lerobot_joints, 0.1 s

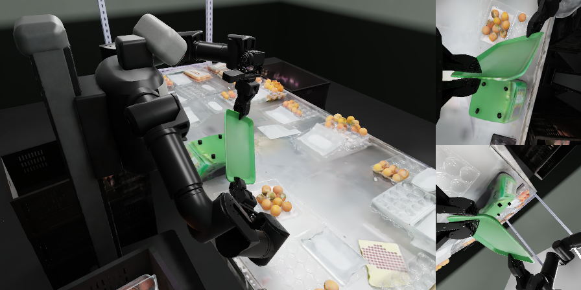R joints -12 -58 49 -75 24 -67 -13, 311 -135 151, 31 95 -3, 62 -18 76, 5. L joints -94 25 -86 -86 7 -12 -102, 430 42 312, -17 7 -98, -24 97 11, 6. Camera -179 -940 919, 39 75 -54, 89 -46 0
{"right_j1.pos": -12.0, "right_j2.pos": -57.6, "right_j3.pos": 48.8, "right_j4.pos": -75.0, "right_j5.pos": 24.1, "right_j6.pos": -66.6, "right_j7.pos": -12.9, "right_grip.pos": 5, "left_j1.pos": -93.9, "left_j2.pos": 25.3, "left_j3.pos": -86.1, "left_j4.pos": -85.9, "left_j5.pos": 7.3, "left_j6.pos": -12.3, "left_j7.pos": -102.0, "left_grip.pos": 7}

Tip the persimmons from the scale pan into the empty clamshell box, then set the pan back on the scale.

{"right_j1.pos": -12.0, "right_j2.pos": -57.6, "right_j3.pos": 48.7, "right_j4.pos": -75.1, "right_j5.pos": 24.1, "right_j6.pos": -66.6, "right_j7.pos": -12.9, "right_grip.pos": 0, "left_j1.pos": -93.8, "left_j2.pos": 25.4, "left_j3.pos": -86.5, "left_j4.pos": -85.5, "left_j5.pos": 6.9, "left_j6.pos": -12.6, "left_j7.pos": -102.1, "left_grip.pos": 0}
